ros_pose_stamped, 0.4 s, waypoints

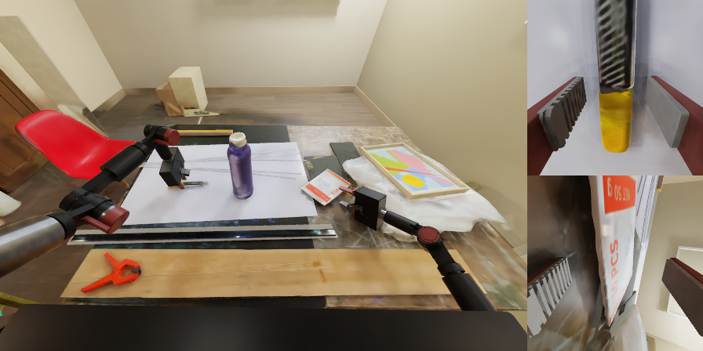R 570 -331 44, 77 51 -39, 32 22 92, 69. L 650 381 29, 10 1 -99, -99 -12 -10, 45. Base. Head 0 47. Camera 109 0 659, 68 1 -73, 1 -100 0
right_pose: {position: {x: 0.5697, y: -0.3311, z: 0.0442}, orientation: {x: 0.394, y: 0.734, z: 0.486, w: 0.262}}
right_gripper: {position: 0.0686}
left_pose: {position: {x: 0.6498, y: 0.3810, z: 0.0292}, orientation: {x: -0.746, y: 0.664, z: -0.034, w: 0.037}}
left_gripper: {position: 0.0450}
base: {forward: 0.0000, left: 0.0000, turn_left: 0.000}
head: {pan: 0.000, tilt: 0.819}

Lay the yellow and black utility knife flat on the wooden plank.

right_pose: {position: {x: 0.5684, y: -0.3322, z: 0.0424}, orientation: {x: 0.394, y: 0.735, z: 0.484, w: 0.265}}
right_gripper: {position: 0.0697}
left_pose: {position: {x: 0.6498, y: 0.3801, z: 0.0220}, orientation: {x: -0.746, y: 0.664, z: -0.034, w: 0.037}}
base: {forward: 0.0000, left: 0.0000, turn_left: 0.001}
head: {pan: 0.000, tilt: 0.817}
